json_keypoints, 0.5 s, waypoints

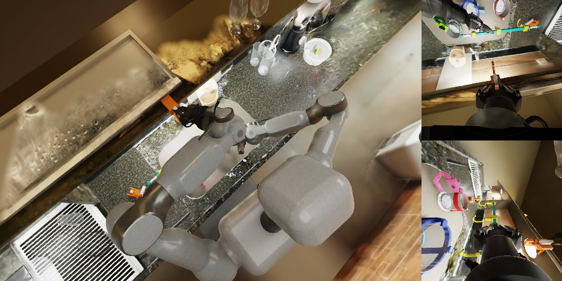R 415 29 210, 44 90 1, 0 -1 100, 12. L 501 7 449, 75 19 -64, -8 98 20, 16. Camera 132 133 1272, 23 -18 -96, -62 -79 0
{"right": {"points": [363.1, -79.1, 208.6, 415.4, 29.1, 194.0, 415.4, 28.7, 226.0]}, "left": {"points": [411.0, -15.2, 525.5, 499.5, 24.9, 452.9, 502.3, -10.1, 445.8]}}

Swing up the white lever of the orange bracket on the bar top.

{"right": {"points": [364.0, -79.7, 208.4, 415.4, 28.9, 200.1, 415.5, 28.5, 220.1]}, "left": {"points": [416.1, -31.4, 527.4, 505.5, 7.7, 457.0, 507.0, -11.4, 451.1]}}
